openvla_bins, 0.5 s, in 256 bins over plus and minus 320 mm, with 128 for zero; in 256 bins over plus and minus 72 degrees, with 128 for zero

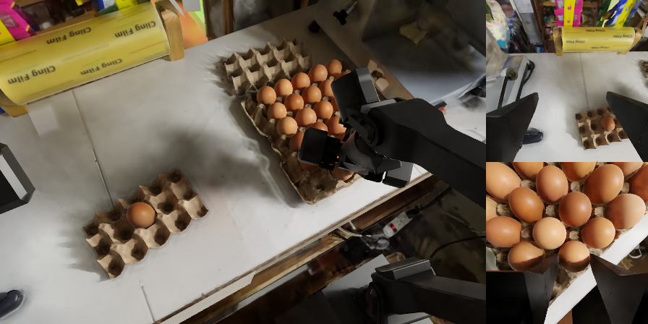R 199 6 623, 9 19 98, 96 26 -14, 38. L -323 25 351, -34 -29 90, 90 -39 21, 86. Camera 611, 1 -49 -87

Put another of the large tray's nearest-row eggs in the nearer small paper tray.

128 124 120 128 128 128 99 128 128 128 128 128 128 255
